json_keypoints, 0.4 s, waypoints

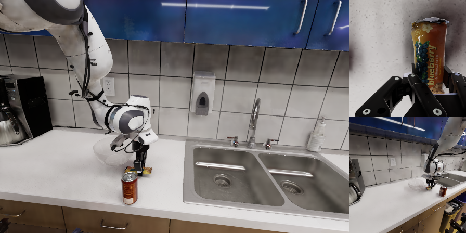R 570 -182 19, 0 -2 -100, 100 2 0, 38. Camera -74 -365 500, 95 7 -31, 9 -99 6
{"arm": {"points": [569.7, -179.9, 138.6, 540.4, -182.8, 18.6, 598.9, -181.5, 18.6]}}

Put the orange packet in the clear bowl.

{"arm": {"points": [538.7, -196.2, 237.5, 527.8, -197.2, 117.6, 548.3, -196.4, 117.5]}}
